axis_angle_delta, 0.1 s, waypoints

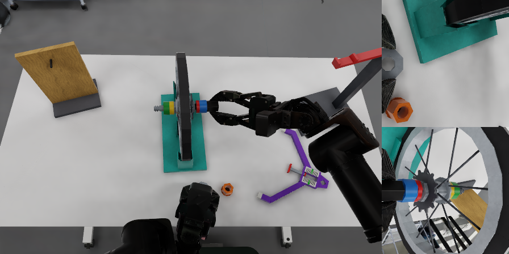R 547 -47 161, 34 82 -46, 75 6 66, 28. L 348 -24 33, 70 -18 -69, -23 -97 2, 41. Camera 154 26 861, 43 -2 -90, 1 -100 3

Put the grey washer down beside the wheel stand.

right position: 0.0 0.0 0.0; rotation: -0.07 0.89 0.44 0.4; gripper: 0.0
left position: 0.2 0.1 -1.8; rotation: 0.99 0.07 -0.09 1.1; gripper: 0.0
